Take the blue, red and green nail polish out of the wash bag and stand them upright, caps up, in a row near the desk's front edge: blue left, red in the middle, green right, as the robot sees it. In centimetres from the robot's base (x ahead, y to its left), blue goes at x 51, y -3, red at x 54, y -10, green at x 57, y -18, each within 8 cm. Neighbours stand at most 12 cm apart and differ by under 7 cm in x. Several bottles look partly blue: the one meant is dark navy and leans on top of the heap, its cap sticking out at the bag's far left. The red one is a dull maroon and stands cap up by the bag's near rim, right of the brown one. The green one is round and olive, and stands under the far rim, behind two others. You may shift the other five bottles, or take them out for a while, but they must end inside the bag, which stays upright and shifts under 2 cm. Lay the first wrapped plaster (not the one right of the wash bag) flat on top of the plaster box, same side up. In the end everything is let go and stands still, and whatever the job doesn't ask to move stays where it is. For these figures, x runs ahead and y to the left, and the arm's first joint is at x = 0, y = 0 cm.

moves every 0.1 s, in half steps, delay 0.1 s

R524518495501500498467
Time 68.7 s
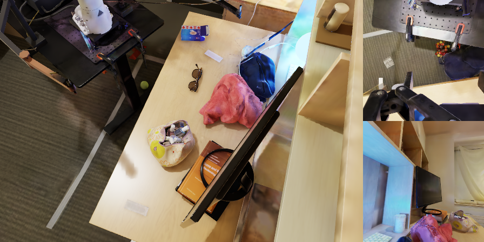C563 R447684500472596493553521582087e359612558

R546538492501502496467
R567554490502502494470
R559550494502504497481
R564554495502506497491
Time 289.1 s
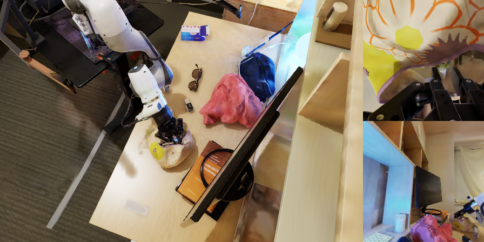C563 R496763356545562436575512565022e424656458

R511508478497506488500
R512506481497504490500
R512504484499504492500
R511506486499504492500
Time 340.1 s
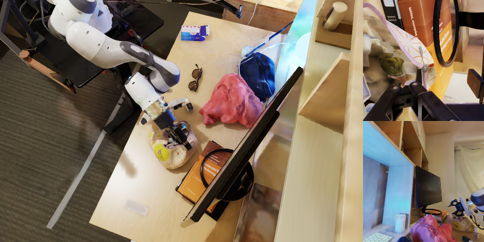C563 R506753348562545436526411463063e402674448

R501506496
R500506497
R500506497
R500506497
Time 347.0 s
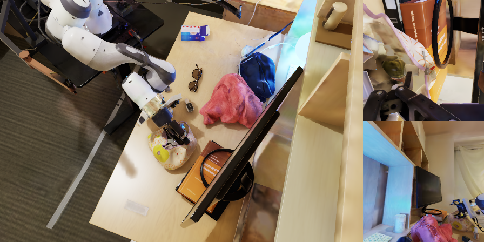C563 R505752351566538435525408470087e397678447

R503484490487494488500
R502484491490496487500
R500484490491496488500
R499484492493498490500
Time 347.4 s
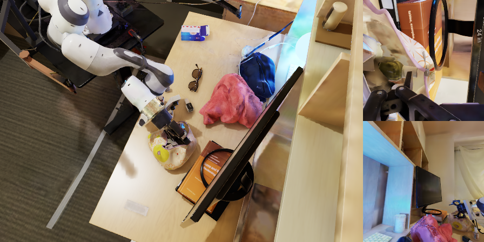C563 R506751351569533435522405476087e394685447

R498484493495498494500
R496486492496498495500
R495484494
R495486496
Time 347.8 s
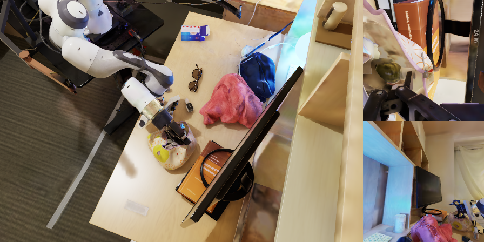C563 R506751350570530435519405478087e393688447

R497492500
R502498504
R505502506
R505502506
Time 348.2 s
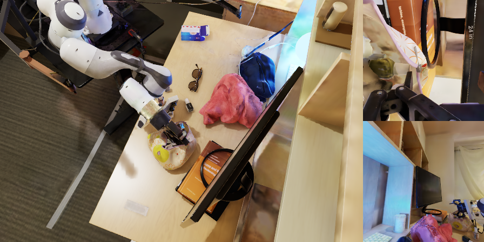C563 R505749349570528434518404478087e392689447

R504502505
R502500504
hold
hold
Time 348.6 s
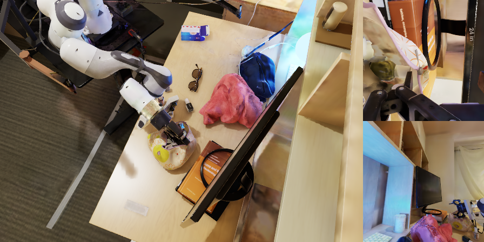C563 R506750349571528435518404478087e392689447

hold
R502498501
R503496500
R502496497
R505496494
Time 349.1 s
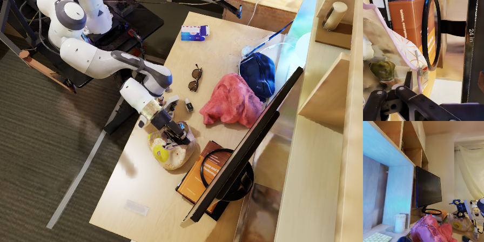C563 R506749349571528435518404479087e392689447

R506498492
R506500489
R504500488
R504500488
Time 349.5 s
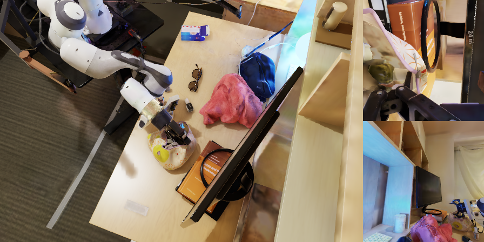C563 R507749350571528436519404478087e392689447

R501500488
R501500488
R501500488
R501500488
R501500488
R503502492
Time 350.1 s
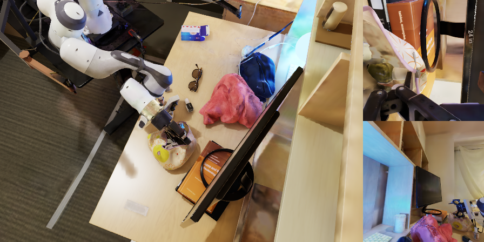C563 R506749349571528436519404479087e392689447

R505502494
R504504498
R503504500
R500504500
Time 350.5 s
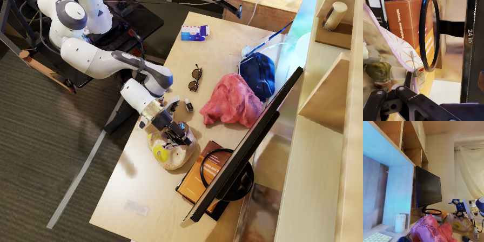C563 R507749348571528435519404479087e393689448

R498504499
R496504499
R496502499
hold
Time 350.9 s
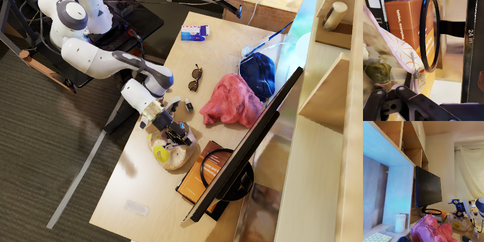C563 R507749348571528435519404478087e393689448

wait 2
R498500499
R502500497
R504500495
R505500494
R506502495
R509502494
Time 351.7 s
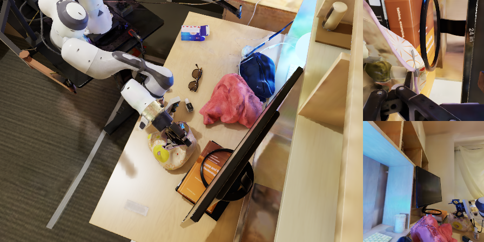C563 R507749347570528435519404479087e393689448

R508504496
R507502498
R506502499
R506502499
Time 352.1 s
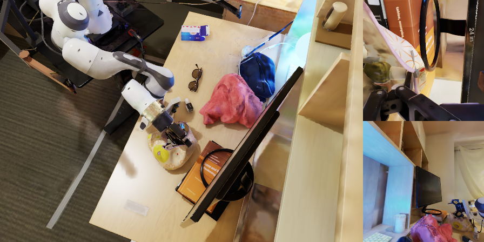C563 R507749347570528435519404479087e394690448

R506502499
R506502499
R504502501
R504502501
R502502501
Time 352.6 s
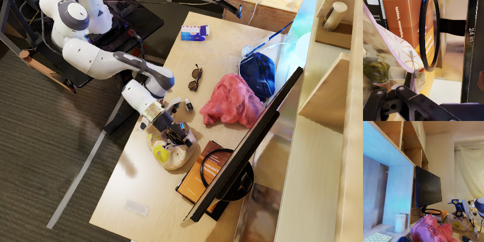C563 R508749347570528435519404479087e394690448

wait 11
R499504502
R499504502
R498506503
R498506503
R496506505
R495506506
R494506508
R493506510502500501500
R492506511e497482498
R490506513502500504500
R489508514
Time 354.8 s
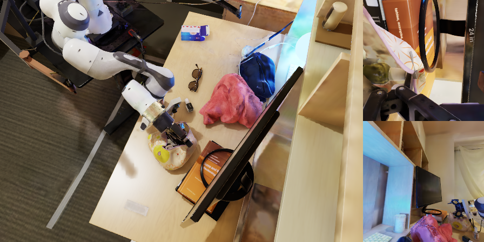C563 R508749347571528435518404478087e394690448

R488508516502500507500
R487508518502500507500
R486508519503500510500
R484508518503500510500
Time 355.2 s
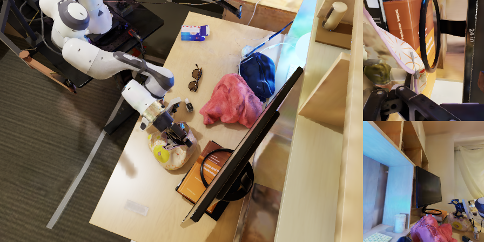C563 R508749347571529435518404477087e394689448

R484506518503500510500e494462498
R482506517504502508500
R482504517503500510500
R482494511498500509500
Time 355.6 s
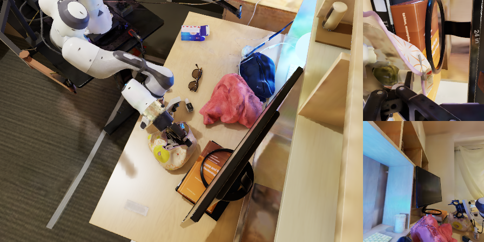C563 R508752349571531436519405474087e394688447

R481486506496500509500
R480482503496500509500
R482480501496500509500
R482480501494500508500
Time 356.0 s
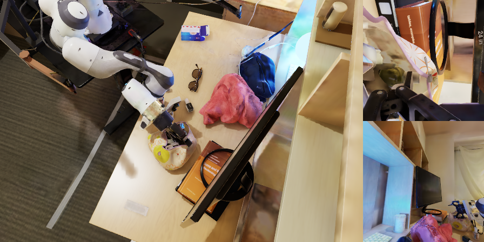C563 R508753350570532437519406473087e394688447

R483482502494500508500
R483480502495500506500
R487480500496500505500
R492484501
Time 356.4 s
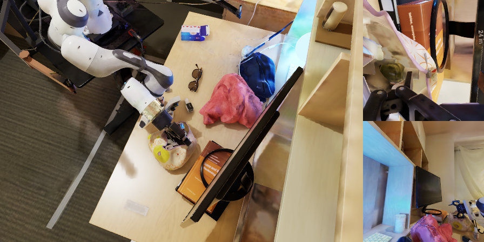C563 R506752350570533437522406474087e393686447

R497490500
hold
hold
R503504500
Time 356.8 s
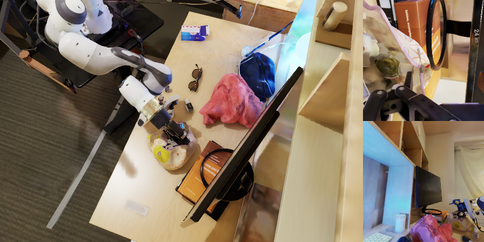C563 R505750350569534437523406475087e393683447

R502504497
R502502497
R502502497
R502502497
R502502497
R502502497
R502502497
R502500497
R502498494
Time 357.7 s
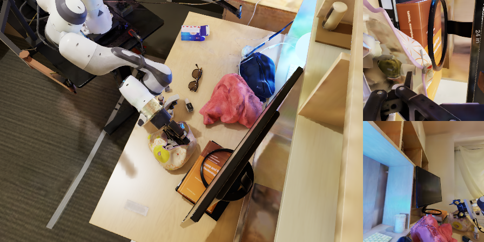C563 R505751351569534437523406475087e393683447

R502498494
R504496495
R505496496
R506498499
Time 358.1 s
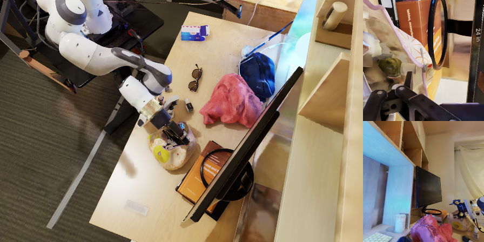C563 R505751350569534436523406475087e393683447

R504500501
hold
hold
hold
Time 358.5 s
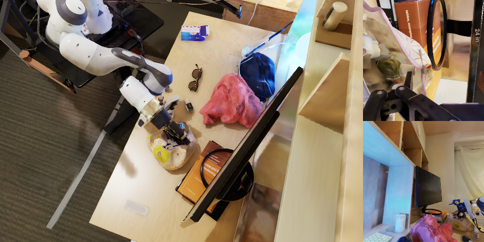C563 R505750350569533436522406475087e393684447

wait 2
R501496498
R501494498498500499500
R502492497
R504492495497500498500
R503494492496500495500
R503496492496500495500
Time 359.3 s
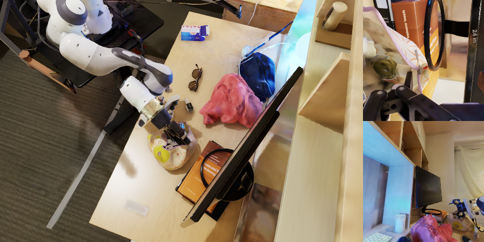C563 R506749350570532436522405476087e393684447

R502500491496502495500
R502500491496502495500
R500498493
R500498493
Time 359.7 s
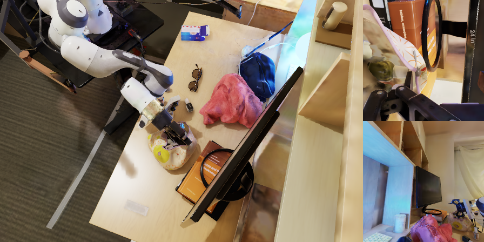C563 R507749349570530435520405478087e393687447

R499498494
R500496497
R498496499
R500496500
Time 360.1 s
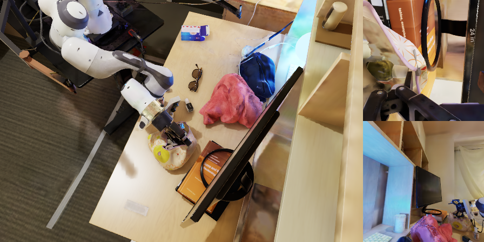C563 R507749348570529435519404479087e394688447

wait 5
R501500498
R505500496
R506502495
R508502493
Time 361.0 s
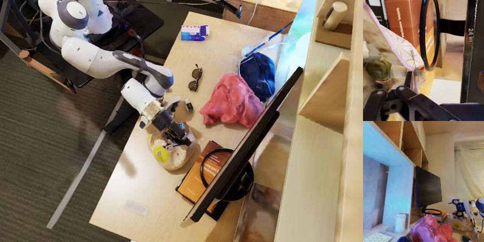C563 R507749348570528435519404479087e394688447

R510504493
R510504493
R509504494
R506504495
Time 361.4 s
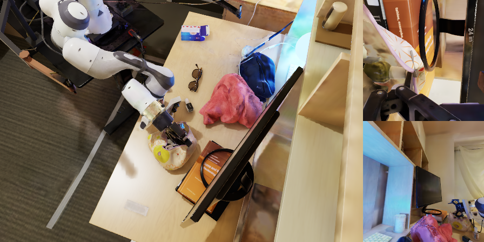C563 R507749347570528434518404479087e394689448

R505504496
R505504496
R505504496
R506502499
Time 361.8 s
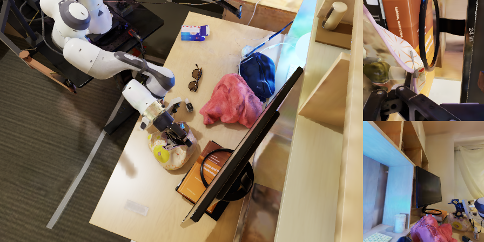C563 R508749347570528434518404479087e395690448

hold
hold
hold
hold
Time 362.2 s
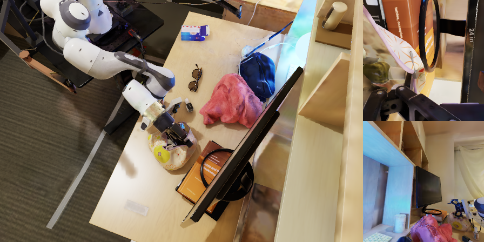C563 R508749347570528435519404479087e395690448

R502504501
R502504501
R499506502
R499506502
R498508503
R498508503
R496508505
R495508506
R495508506
R495508506
R495508506
R495508506
R495508506
R495506506
R495506506
R494506505
R492506507
R491506508
R490506510
R489506512
R489506512
R489506512
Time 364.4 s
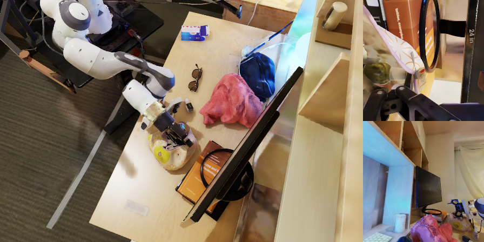C563 R508749347570528435519404479087e395690448

R490506510
R491504508
R491504508
R490504507
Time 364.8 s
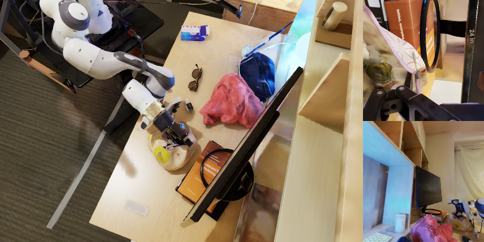C563 R508749348570528435518404479087e395690448

R491504506
R493500502
R497488498
R498484493
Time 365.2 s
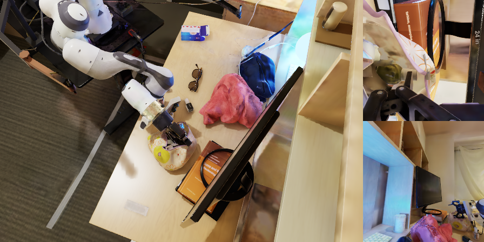C563 R507752349570529435519404478087e394690448

R498484493
R499486494
R501486496
R502490497
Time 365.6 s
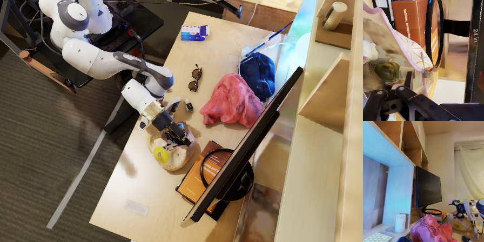C563 R507751349570529435519404478087e394690448

R503494500
R503498502
R503502502
R503502502
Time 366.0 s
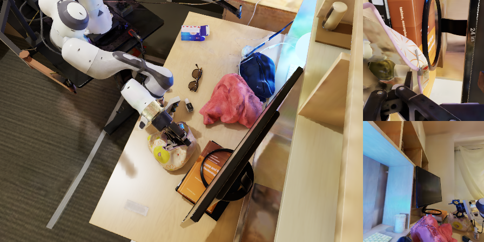C563 R506750348570528434519404479087e394689448

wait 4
R500502503
R499504504
R497504508
R493504510
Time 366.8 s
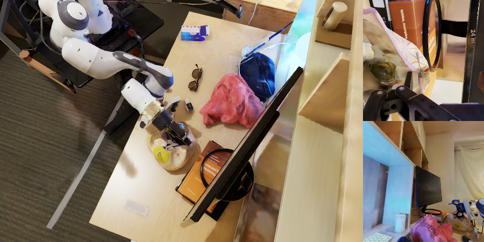C563 R507750349570528435519404479087e393689448

R489502512
R486502512
R484500511
R484500511
